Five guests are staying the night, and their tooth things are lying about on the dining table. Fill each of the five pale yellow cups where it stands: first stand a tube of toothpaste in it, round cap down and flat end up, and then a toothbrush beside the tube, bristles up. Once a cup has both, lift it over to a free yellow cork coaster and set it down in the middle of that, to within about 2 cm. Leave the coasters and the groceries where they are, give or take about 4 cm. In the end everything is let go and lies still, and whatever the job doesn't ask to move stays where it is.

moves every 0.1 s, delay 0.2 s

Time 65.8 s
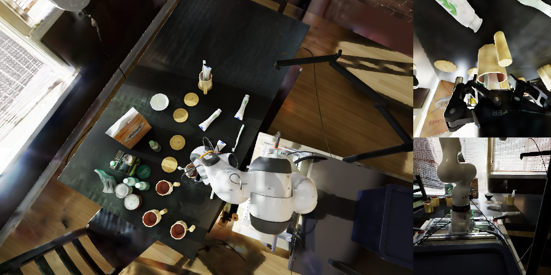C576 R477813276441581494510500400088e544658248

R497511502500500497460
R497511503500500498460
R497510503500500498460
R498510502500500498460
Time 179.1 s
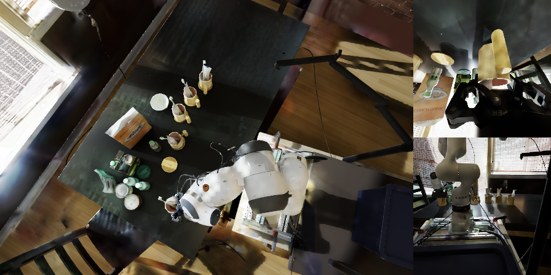C576 R451805239437576516475500403081e540660261

R481487597501535501490
R477489593501529501490
R474493590501523501490
R478504574500515501490
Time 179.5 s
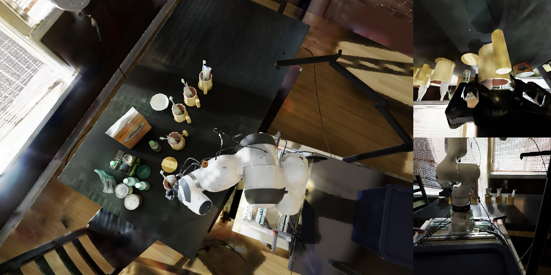C576 R447804269446575538443500418081e539661267

R481514561500509500490
R486518537499504499490
R488518519
R490512507
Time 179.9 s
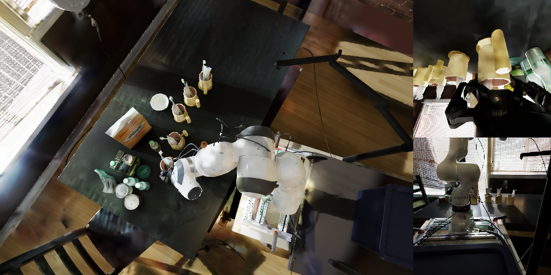C576 R443807290451574546432501426081e536665273

R491505502
R492498501
R493493501
R494491501
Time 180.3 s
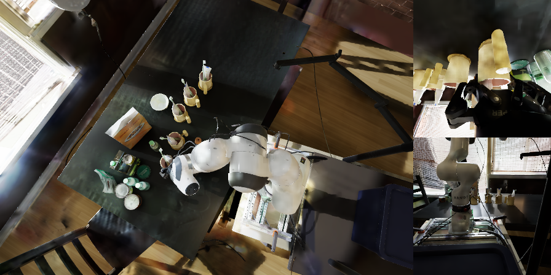C576 R442813291452575545433502426081e533668275

R495491501
R496492501
R498493501
R500494500
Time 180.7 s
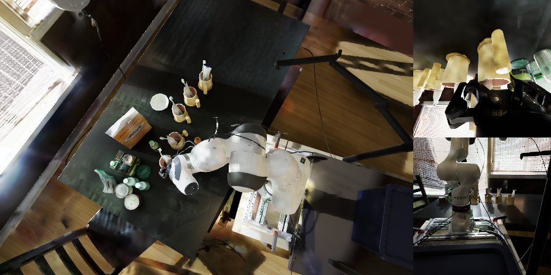C576 R440812292452575545433501426081e532669276

R501495499
R501495498
R502497498
R503498499
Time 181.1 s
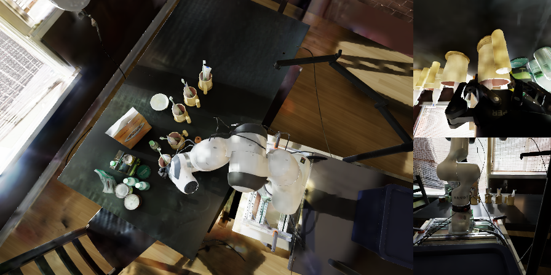C576 R439811292451575544433501426081e532668275

R504500500
R504500501
R503500501
hold
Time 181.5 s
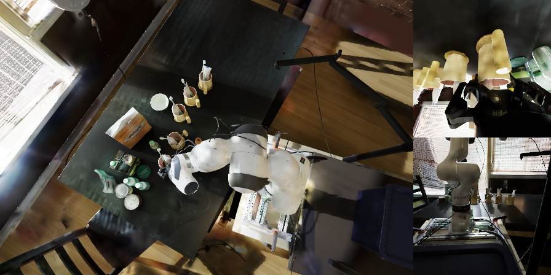C576 R440811292451575544433500426081e533668275

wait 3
R500506501
R501512501
R501514501
R500515502
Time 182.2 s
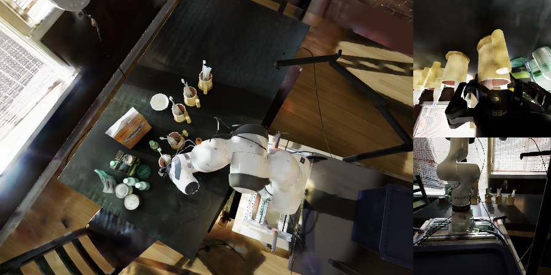C576 R440811292451575544433500426081e533668275

R498514502
R497512502
R496510502501500500514
R496508502501500500508
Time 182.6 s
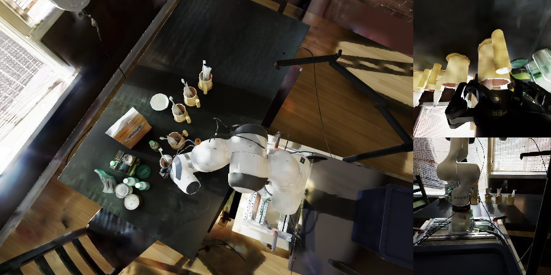C576 R441812291451575544433500425081e533668275

R496502502501501500508
R496496501
R497492499
R500487497
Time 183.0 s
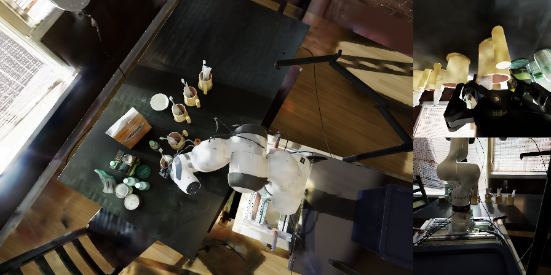C576 R441812292451575545433500425088e533668275

R507474492500504499500
R515462486500507499500
R526450477500511498500
R536441472501514498500
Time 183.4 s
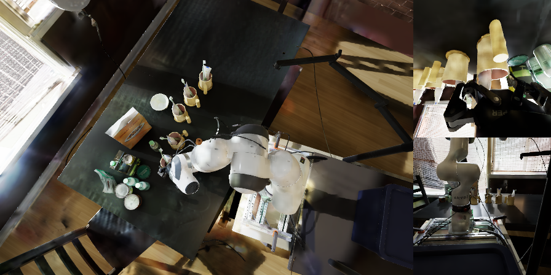C576 R440806291452574546429498429088e537664272

R540443473502513498500
R541448476502510498500
R537462484502506497500
R531474491502503496500
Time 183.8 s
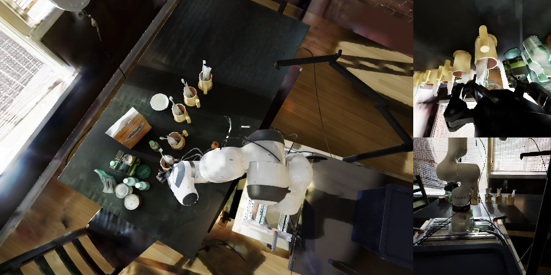C576 R446792283457574551421497438088e546657266

R523486497502502496500
R516495500502501496500
R512499500502501496500
R509501500501500496500
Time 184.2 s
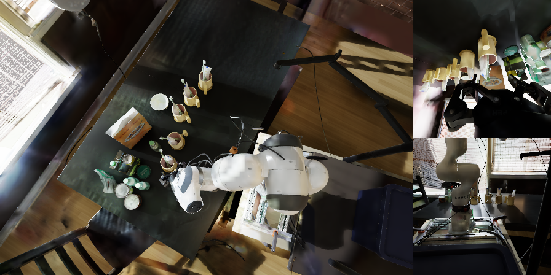C576 R451785280458574553420497440088e554652262

R508501499501500496500
R507500499501500496500
R506500499501500497500
R504499499
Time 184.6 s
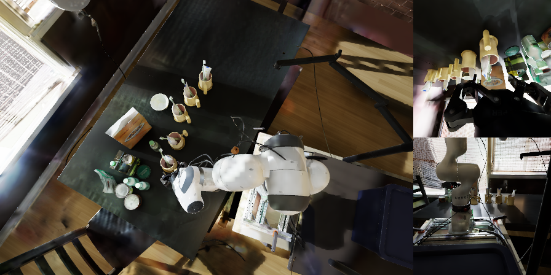C576 R453786280460575553419499441088e555652262

R502499500
hold
hold
hold
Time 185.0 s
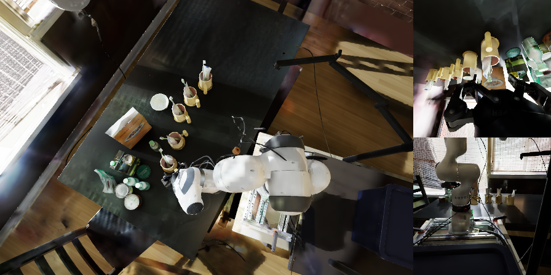C576 R454785280461575554420500441088e555651262

hold
hold
hold
hold
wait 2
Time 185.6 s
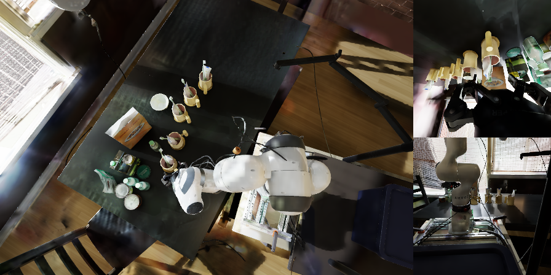C576 R454785280461575554419500441088e556651262

hold
hold
hold
hold
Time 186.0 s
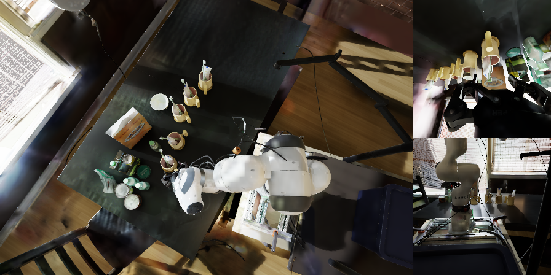C576 R454785280461575554419500441088e556651262

hold
hold
hold
hold
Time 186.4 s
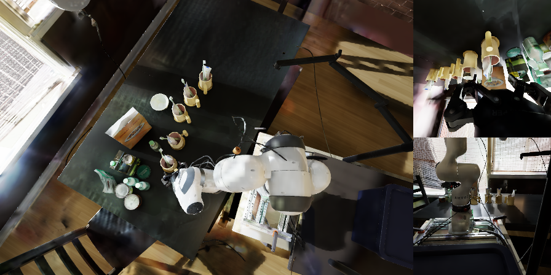C576 R454785280461575554419500441088e556651262

hold
hold
hold
hold
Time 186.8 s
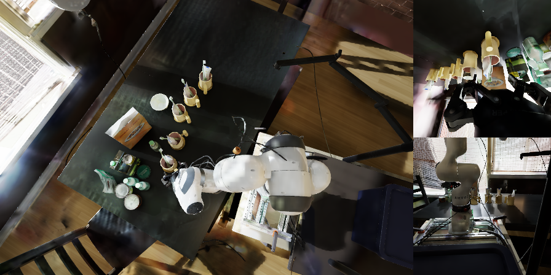C576 R454785280461575554419500441088e556651262

done
